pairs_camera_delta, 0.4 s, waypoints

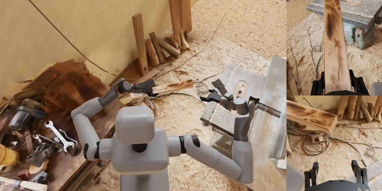R 405 -8 1071, -37 -26 89, 81 -56 18, 72. L 91 -34 1162, 82 5 57, 16 94 -31, 50. Camera 1183, -2 -50 -87

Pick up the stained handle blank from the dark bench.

R: position x=+0 y=+0 z=+0 rotation rx=+0.1 ry=-0.1 rz=+0.0 | L: position x=+24 y=+22 z=+6 rotation rx=+4.5 ry=-4.5 rz=+7.7 grip=-41
